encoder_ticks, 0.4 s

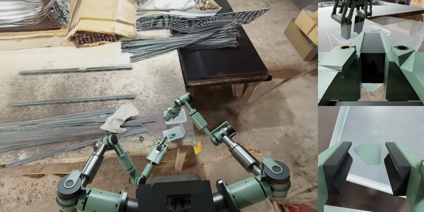R joints 157 -97 -104 -45 18 92 10, 604 -55 29, 24 10 -97, 39 -92 0, 33. L joints 24 92 49 -99 27 104 -138, 414 -3 79, 85 -51 -12, -52 -86 1, 0. Camera -117 48 1321, 55 -1 -84, -6 -100 -2
3839,942,863,1534,2252,3092,2164,33,2323,3099,2603,919,2354,3235,472,0

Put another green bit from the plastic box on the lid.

3841,943,864,1529,2253,3099,2163,34,2319,3098,2601,911,2347,3229,478,0
